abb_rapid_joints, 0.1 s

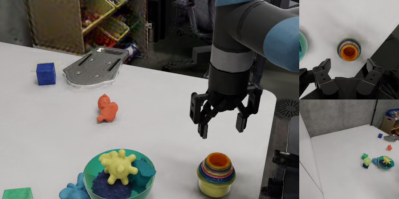R joints -222 -85 146 -151 -90 13, 335 -118 166, 0 0 -100, -82 -58 0, 72. Camera 261 519 656, 29 -78 -55, -94 -34 0
MoveAbsJ [-221.7,-84.6,145.8,-151.4,-89.8,13.1], vmax, fine, tool0;
g_MoveTo 72.4;

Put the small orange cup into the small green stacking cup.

Stop;
